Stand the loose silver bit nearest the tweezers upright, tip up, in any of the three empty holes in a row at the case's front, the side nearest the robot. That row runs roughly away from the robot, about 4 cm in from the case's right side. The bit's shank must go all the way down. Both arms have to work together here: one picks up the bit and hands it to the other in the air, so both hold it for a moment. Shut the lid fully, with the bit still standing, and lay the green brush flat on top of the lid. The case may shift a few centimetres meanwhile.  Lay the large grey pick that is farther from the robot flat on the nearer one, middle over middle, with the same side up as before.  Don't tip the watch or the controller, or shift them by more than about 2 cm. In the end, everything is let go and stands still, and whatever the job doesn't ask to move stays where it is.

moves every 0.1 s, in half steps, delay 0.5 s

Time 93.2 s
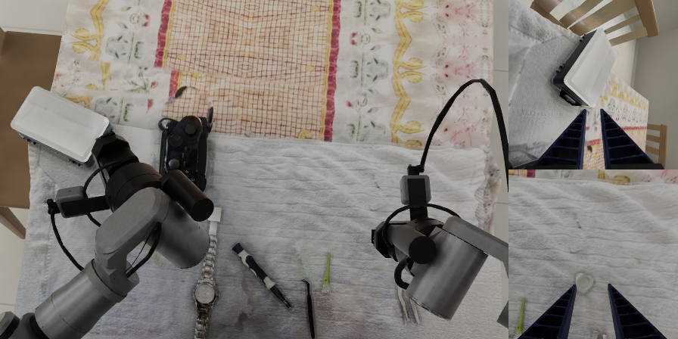C573 R559764305499592540600500503043e603673239 L428748338446559560485423562020e418712249

R523480512504502500500 L509494491498508504500e504508483
R523480514 L507494493496508504500e506508483
R525480514504502500500 L509496493498508502500
R523482512 L508494495498508502500
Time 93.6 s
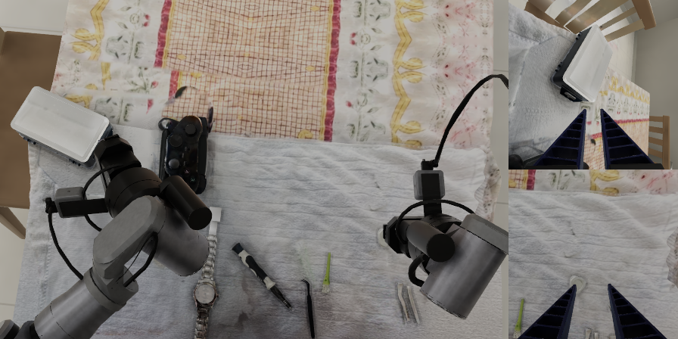C573 R562760307498590543600501502043e605669237 L429746337448558563491423564020e418713246

R525482512504502500500 L509496493498508504500
R525482514506500499500e507492485 L511496493498508504500
R527482513e507492485 L511498491498510504500e506506483
R527482511504502500500 L511498493498508504500e506508481
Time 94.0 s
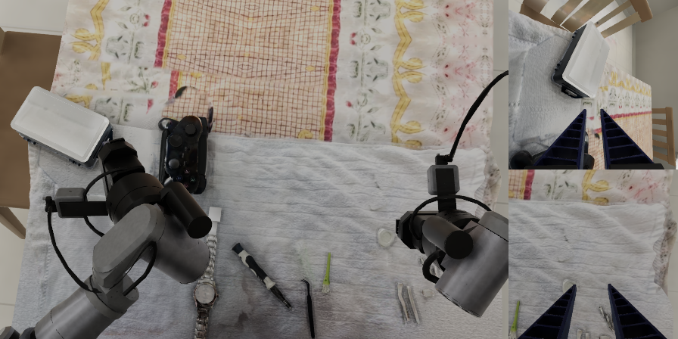C573 R567756308498589545600501502043e607666235 L431745335450558565498424565020e418714244

R527480513 L513500491498508502500
R527482511504502500500 L513496493498510504500
R527480513 L513498491496510504500
R525482512504502498500 L511498493498506502500
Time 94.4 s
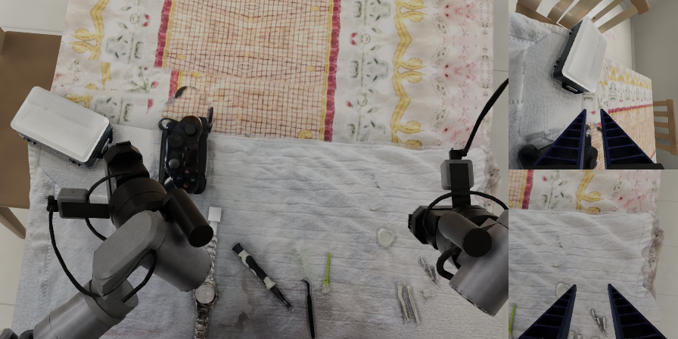C573 R571753310498588547600501502043e608663233 L434744334453557567504425566020e417714243

R523482512 L511498493498506502500e507506487
R523480514504502500500 L511500493498508504500e507506485
R528478515506502499500 L515500492498508504500
R528478515 L515500491498510504500
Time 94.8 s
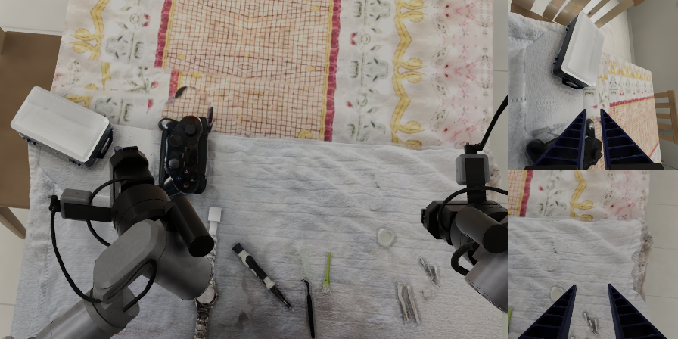C573 R575750312499587549600501501043e610660231 L436744333456557569510427567020e418715241

R527482511504502500500 L515498492498510504500
R527480513 L513500493496510504500
R527480511504502500500 L515500492496508504500
R525482512 L511498493498506502500e507504487
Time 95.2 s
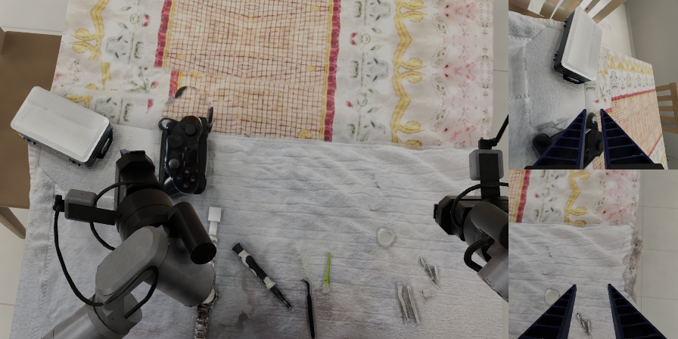C573 R579747314499586551600501500043e610658230 L439744331458557571515428568020e418716239

R517488508 L517498490498510504500e504506483
R509494505 L523500488496514504500
R503494506 L527498487497516506500
R503494506 L525498488497516506500
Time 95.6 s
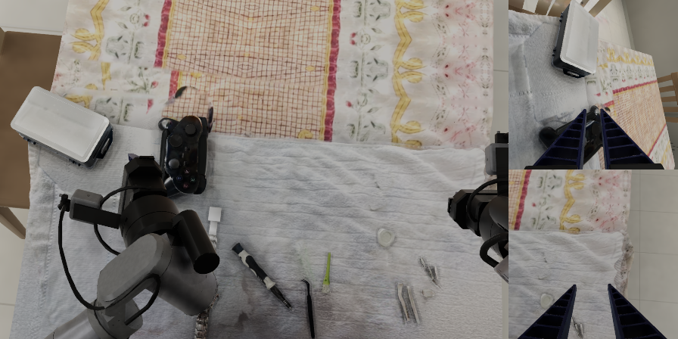C573 R584743316499585553600501500043e611655228 L442744330461557572522430568020e418716238

R503494506 L519500488498512504500
R502494504 L519500488498512504500
R504496502 L523500488497514506500e505504487
L525498488497516508500e507504487
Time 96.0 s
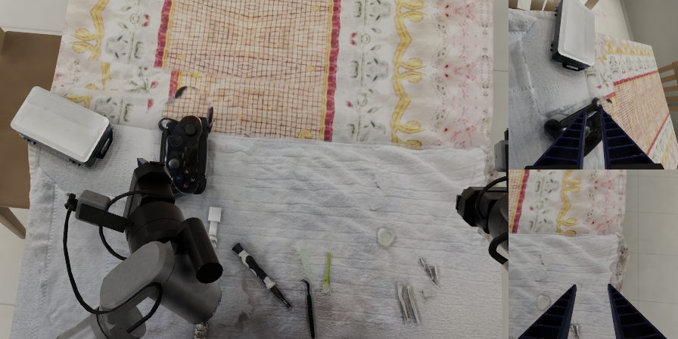C573 R586742317500584554600501499043e611653228 L446744328465558574530432567020e418716237

L527500485497514506500
L519500488496510504500
L519498490496512504500
L525496490497516506500
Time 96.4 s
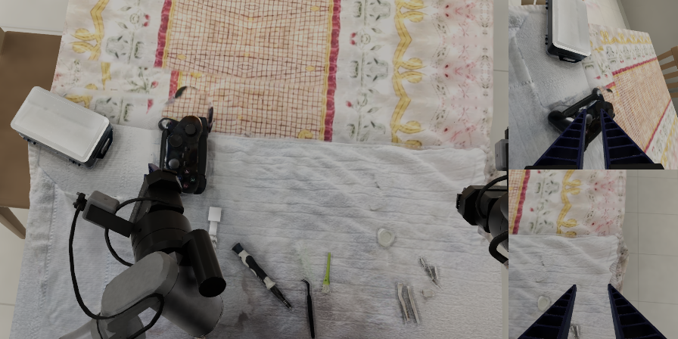C573 R586742317500584554600501499043e611653228 L451744325470558576540435565020e417716236

L527498487497516506500
L527498485497514506500e505504491
L519498490498512504500e507504489
L521500490498512504500
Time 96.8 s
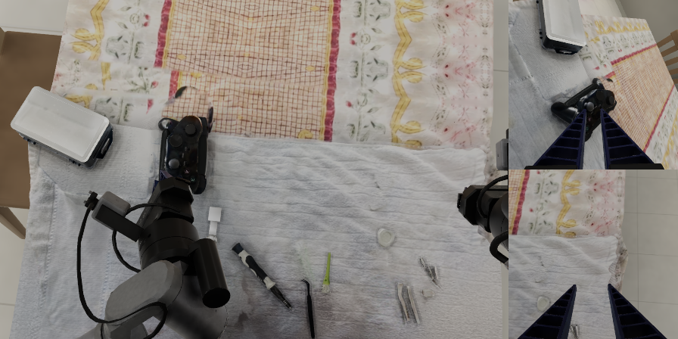C573 R587741317500584554600500499043e611653227 L455744323475559577548439563020e418717235

L523500488497514506500
L527500485497516506500
L525498488497516506500
L519498490496510504500
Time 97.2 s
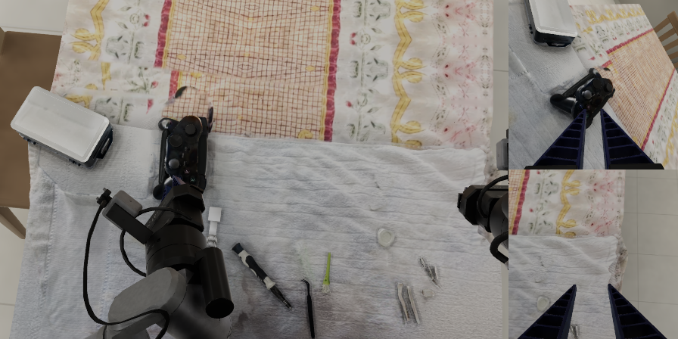C573 R587741317500584554600500499043e611653227 L461743321480560578558443558020e418717235

L519498490498510504500e508504495
L525500488497514506500e507504493
L527500485497516506500
L529500485497516506500
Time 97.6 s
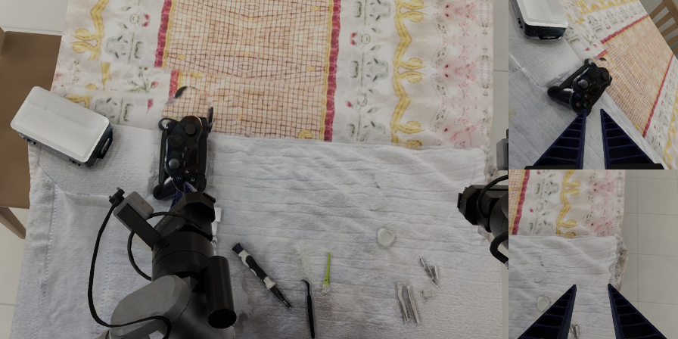C573 R587741317500584554600500499043e611653227 L466743318486561578566447553020e419717235

L519500490496512504500
L519500490496512504500
L521500488497514506500
L525502486497516506500e508502495
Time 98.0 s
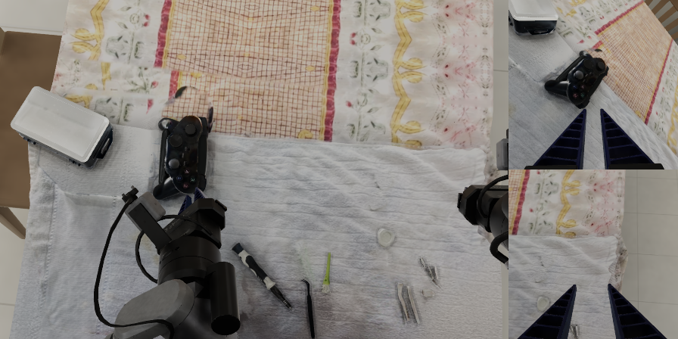C573 R587741317500584554600500499043e611653227 L470743316490562578573451548020e420717235

L525500486497516506500e508502495
L519500488498510504500
L519502488498510504500
L523504486496512504500
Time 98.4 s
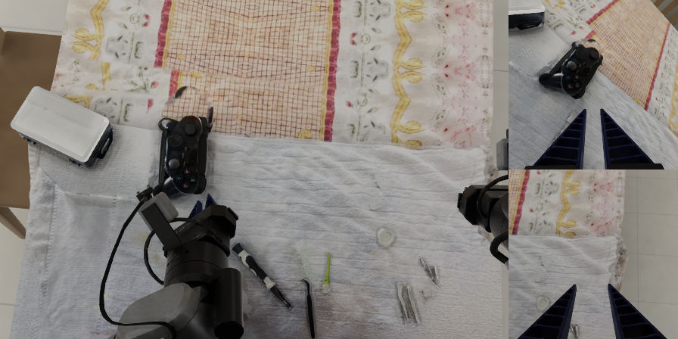C573 R587741317500584554600500499043e611653227 L475744313495564577579455542020e420717236

L527504485496512504500
L527504485497512506500
L525506486497514506500
L517504490498510504500
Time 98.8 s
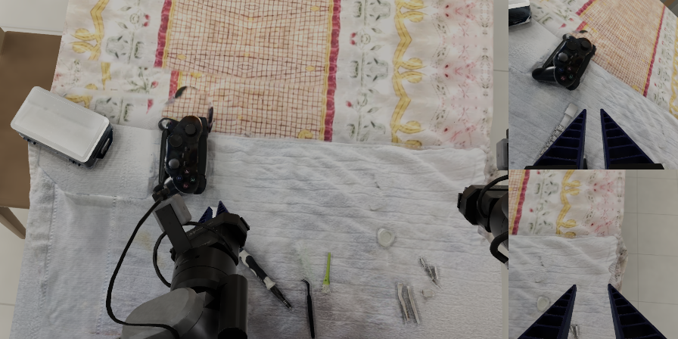C573 R587741317500584554600500499043e611653227 L479744311500565576585460535020e422717236

L515504491498508504500
L521506486496510504500
L525508484496514504500
L525508486497514506500
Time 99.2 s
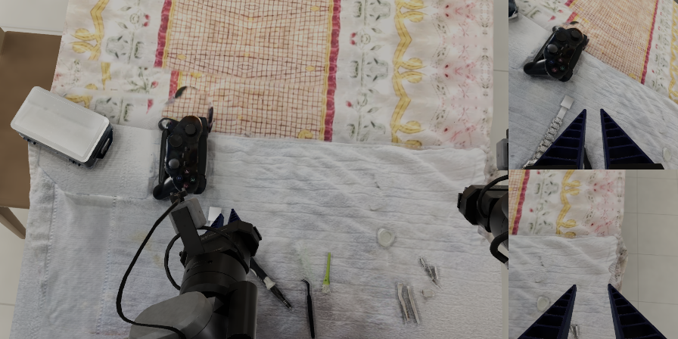C573 R587741317500584554600500499043e611653227 L484745308504567574589464528020e423717237

L523508486497512506500
L519504488498508504500
L517506488498510504500
L521508486499512506500
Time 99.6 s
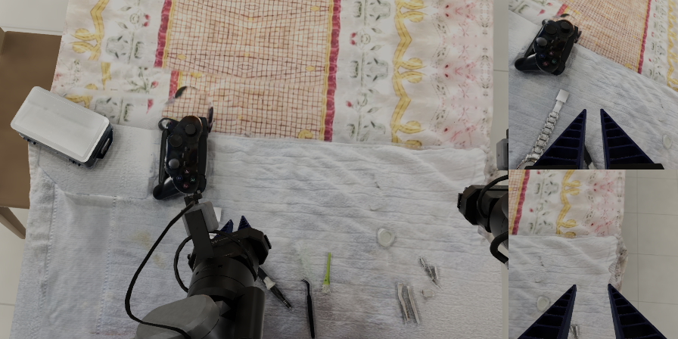C573 R587741317500584554600500499043e611653227 L488746305508569572592467522020e424717238

L523510484497512506500
L525510484497512506500
L523508486496512504500
L517506488496510504500
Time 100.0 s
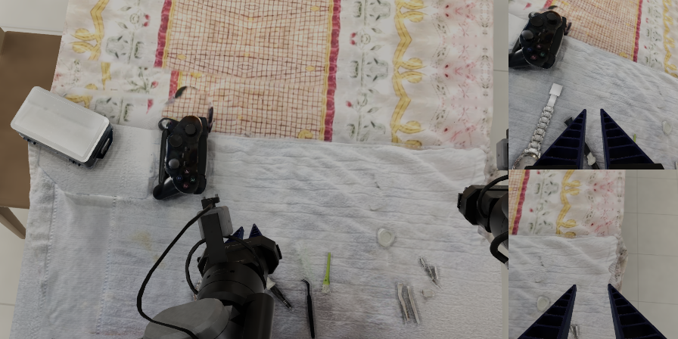C573 R587741317500584554600500499043e611653227 L493747302511570570594471515020e426717239

L517506488498510504500
L523508486498512504500
L525510484497512506500
L525508484497512506500
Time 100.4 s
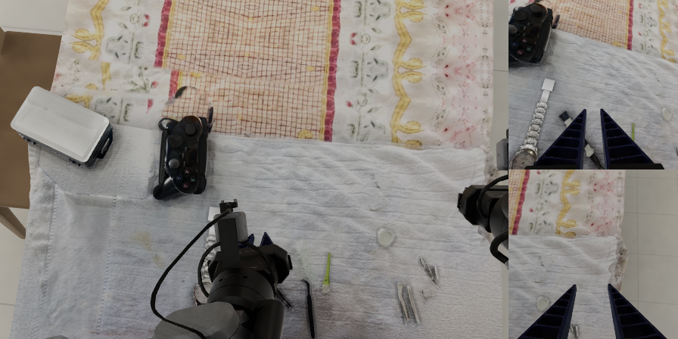C573 R587741317500584554600500499043e611653227 L497749299514572568597475507020e428717240

L525508484497514506500
L517506488498510504500
L517506488498508504500
L521508486497512506500
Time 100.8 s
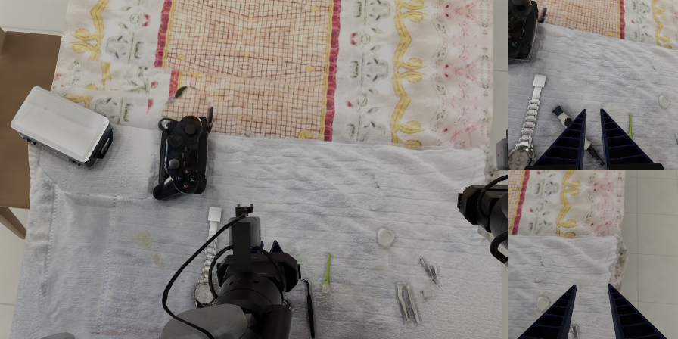C573 R587741317500584554600500499043e611653227 L501750297517574565598478500020e429717241

L523510484497514506500e510492521
L523510486496512504500e508492523
L521508488497512506500
L517506490498508504500
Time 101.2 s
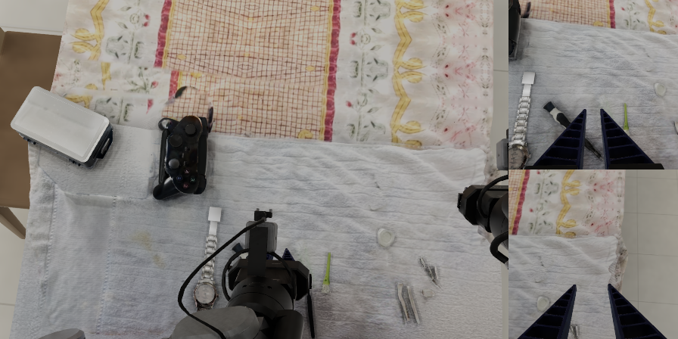C573 R587741317500584554600500499043e611653227 L506752294519576562598482492020e432716243

L517508488498510504500
L521512488497512506500
L523510488497514506500e513488527
L521510488499512506500e511486531
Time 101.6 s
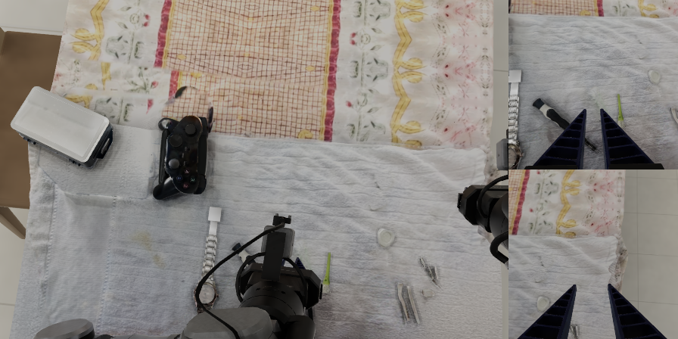C573 R587741317500584554600500499043e611653227 L511753290522578558598485484020e434715246

L517508492501512506500
L515508492498510504500
L514510497498506502500
L514512497498506502500
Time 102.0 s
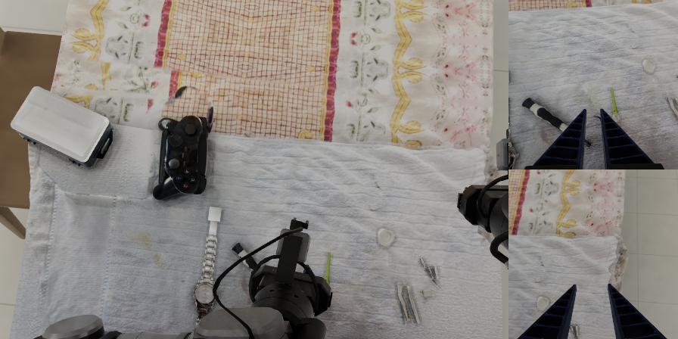C573 R587741317500584554600500499043e611653227 L515755288523580555596488477020e437715248

L512512497498506504500e507486527
L512510499498506502500e505482532
L508508503500506502500
L506510499500504502500
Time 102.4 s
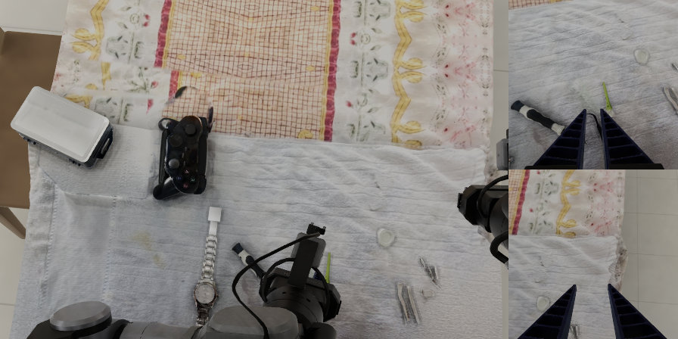C573 R587741317500584554600500499043e611653227 L518757286525582552595491469020e439713252

L506510499500504504500
L508508499e506486524
L508506497498504502500e505482528
L504506502
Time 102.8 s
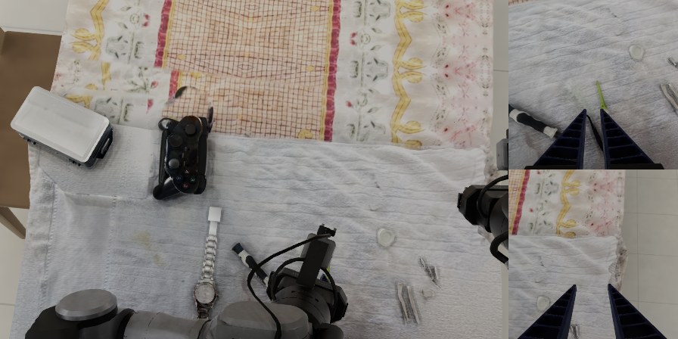C573 R587741317500584554600500499043e611653227 L521759285526583550594492466020e441711255

L504508502500504502500
L504508500
L508506499498504502500e506486520
L508506499e506482525
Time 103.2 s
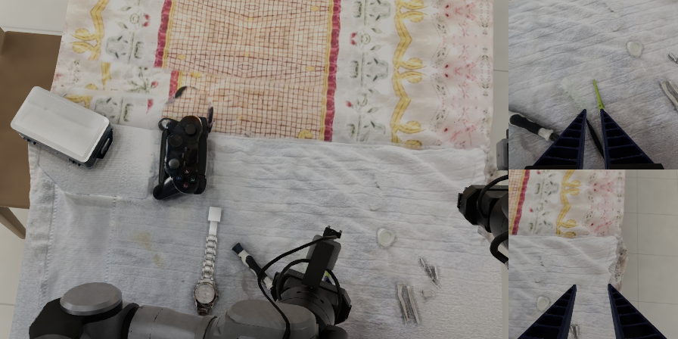C573 R587741317500584554600500499043e611653227 L523761285525584549593493463020e442709257

L504504504
L504508500500504502500
L506508499
L504504500e504486518
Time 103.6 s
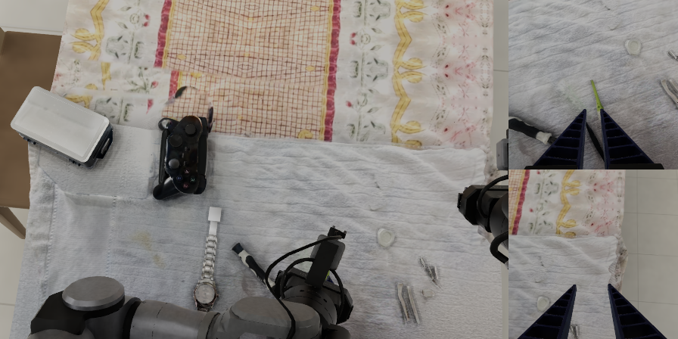C573 R587741317500584554600500499043e611653227 L524762284526584548592494461020e443708259

Le502486516
L498500504
hold
hold
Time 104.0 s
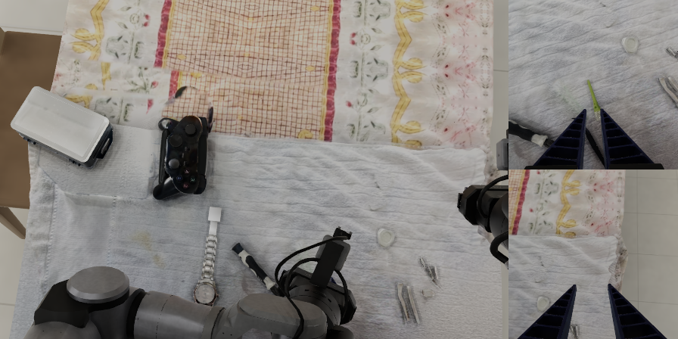C573 R587741317500584554600500499043e611653227 L525763285526584547591495459020e444706262

hold
L501510508
L503516512
L503518512
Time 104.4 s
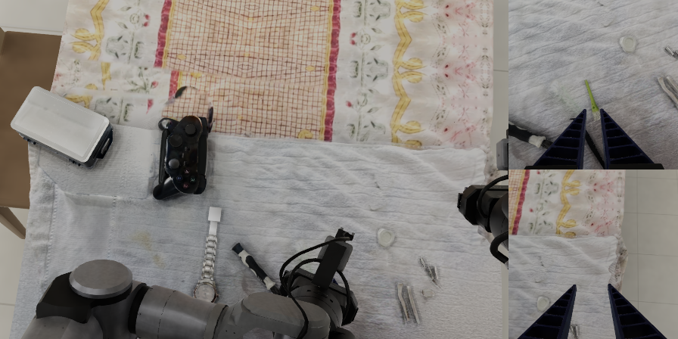C573 R587741317500584554600500499043e611653227 L526763284526584547591495459020e445704264

L505516510
L505510506e505488514
L503510506e506486516
L503510510500502502495
L501512508498500502495
L503508506
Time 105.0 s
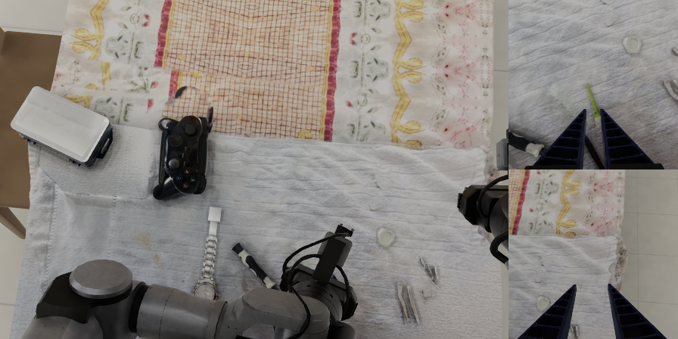C573 R587741317500584554600500499043e611653227 L526766286526585547591495459020e445704264

L504508504
L504508504
L504508504
L502508504e505490512
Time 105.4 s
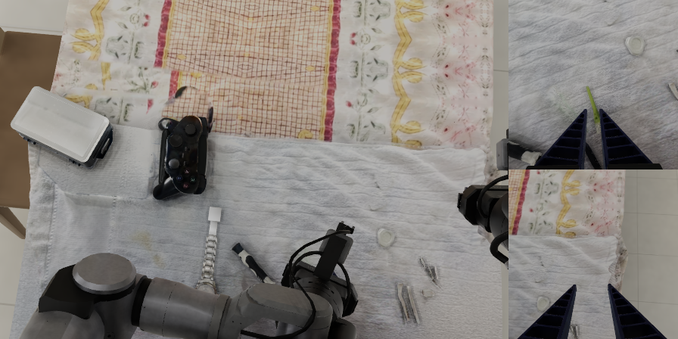C573 R587741317500584554600500499043e611653227 L527769288526585546591495459017e446702266

L502508500e505488512
L500506504
L500510500
L500510500
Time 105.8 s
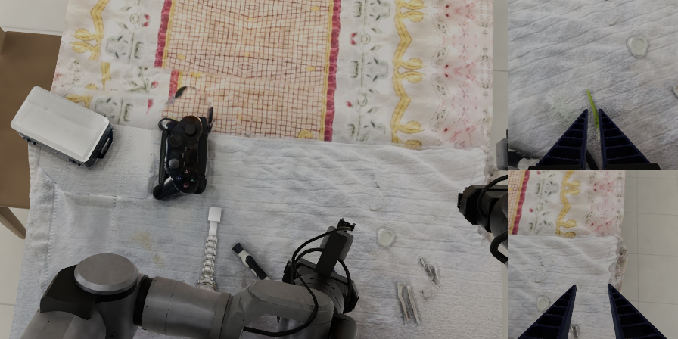C573 R587741317500584554600500499043e611653227 L527770289525585546591495459016e446702266

L502508498
L502506498
L502506498
L502508498e503492508
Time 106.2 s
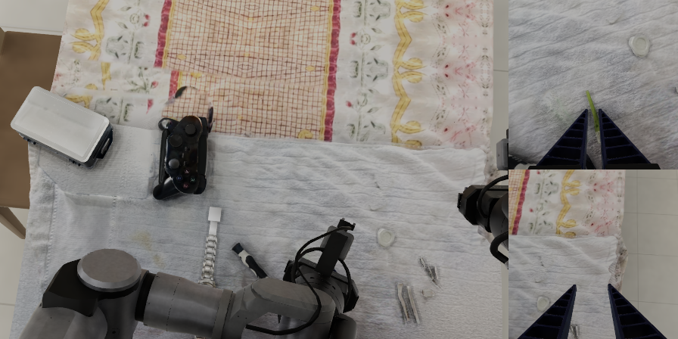C573 R587741317500584554600500499043e611653227 L527772290525585546591495459016e447701267

L502506498e503492508
L498506498
L496506496
L496506496
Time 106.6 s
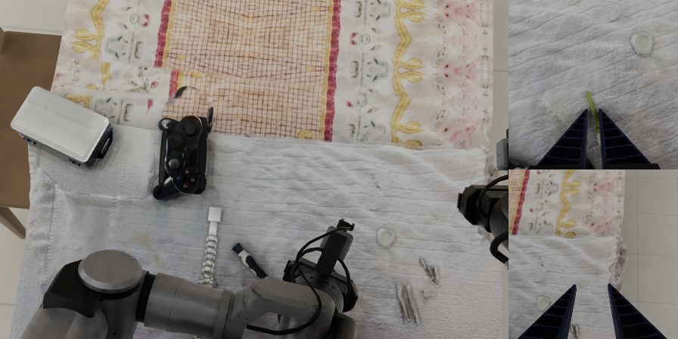C573 R587741317500584554600500499043e611653227 L528774290525585546591495459016e447701267

L496506496
L496506496
L496506496
L496506496
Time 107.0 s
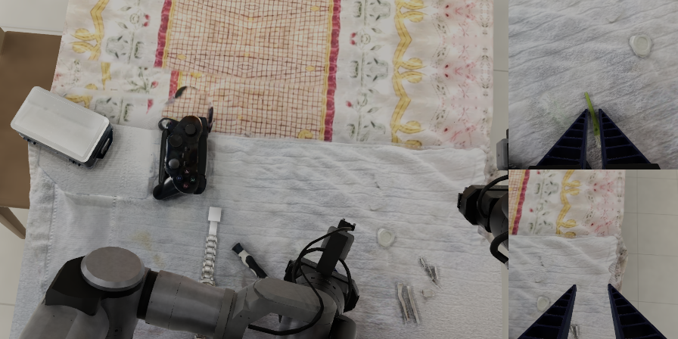C573 R587741317500584554600500499043e611653227 L528774290526585547591495459016e448700268

L496506496
L496506496
L496506496
L496506496
L496506496
L496506496
L496508496
L496508496
L496508496
L496508496
L496508496
L496508496
L496508496
L496508496
L496508496
L496508496
L496508496
L496508496
L496508496
L496508496
L496506498
L498504498
L496504498500500500495
L496506498500500500495
L498506498498500500493
L498504496498500500494
L498504496498500502495
L497502494498500502495
L497502494498500500495
L497502494498500500495
L500502496500500500505
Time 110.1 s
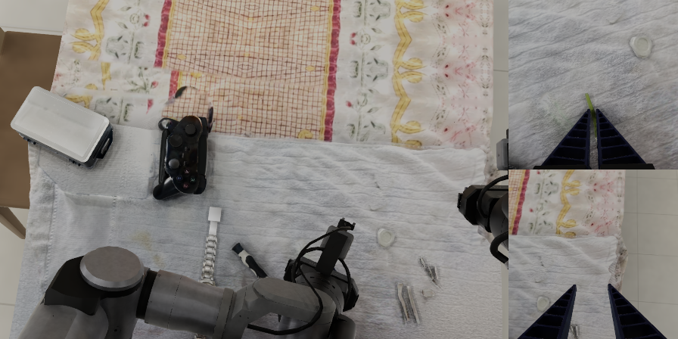C573 R587741317500584554600500499043e611653227 L528774290526584547591495459008e448700268

L500502496
L500502496
L500502496
L500502496
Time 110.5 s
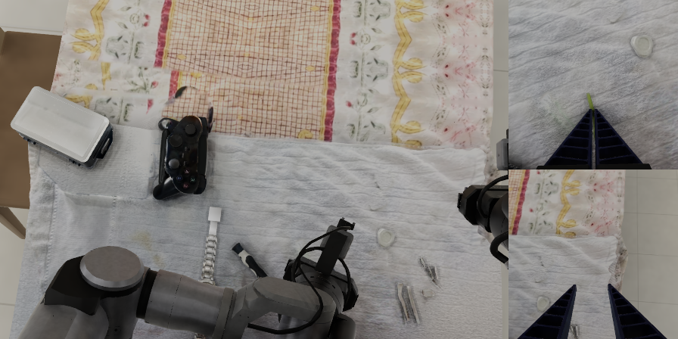C573 R587741317500584554600500499043e611653227 L528774290526585547591495459005e448700268

L500502496
L500502496
L500502496
L500502496
L500502496
L500502496
L500502496
L500502496
L500502496
L500500496
L500498498
L500494498
L500492500
L500490504
L503488508
L505490508e503488512
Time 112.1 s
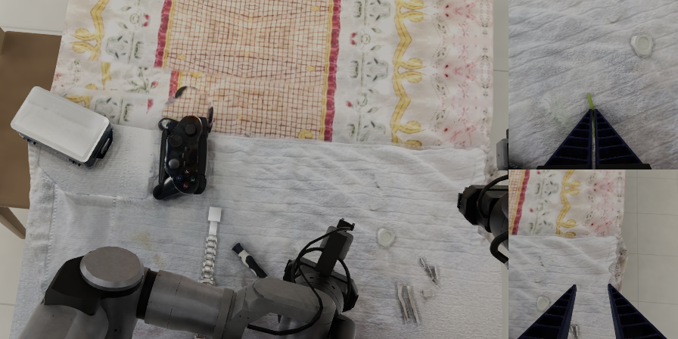C573 R587741317500584554600500499043e611653227 L528774290526585547591495459005e447700268

L505492508e503488512
L503492508
L503494506
L503494506
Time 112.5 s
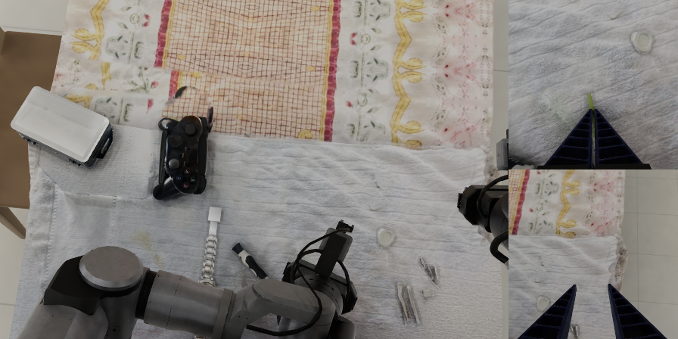C573 R587741317500584554600500499043e611653227 L527773289525585546591495459005e447700268

L503494506
L502496504
hold
hold
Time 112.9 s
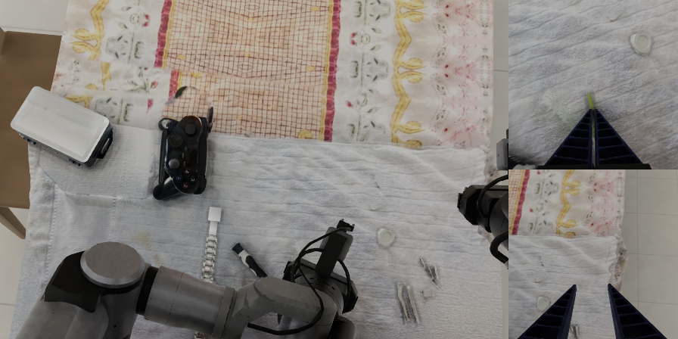C573 R587741317500584554600500499043e611653227 L527773289525585546591495459005e448699269

hold
L500488500
L498476500
L498470500
L500480500
L492484503
L484482506498498500500
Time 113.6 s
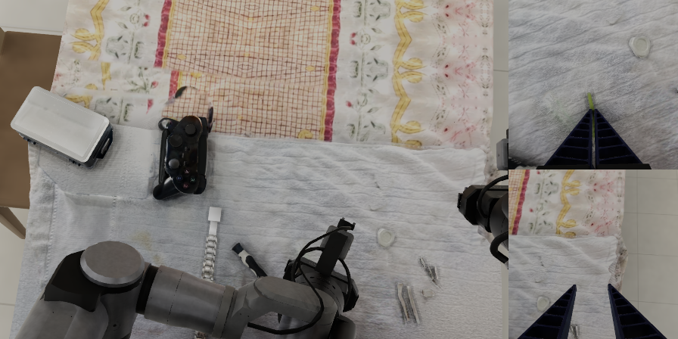C573 R587741317500584554600500499043e611653227 L528772290526585547591495459005e448698270

L483478510
L485478508500498500500
L488486505
L486492505500496500500e493486513
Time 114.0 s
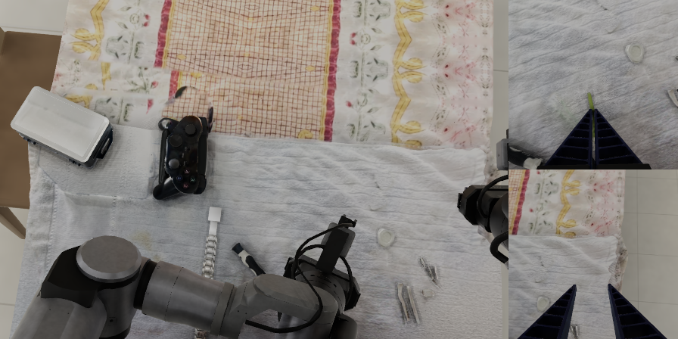C573 R587741317500584554600500499043e611653227 L527767290526585547591495459005e447697271

L479492510e487486513
L475490512500498502500
L475492510498496500500
L477492512498496500500
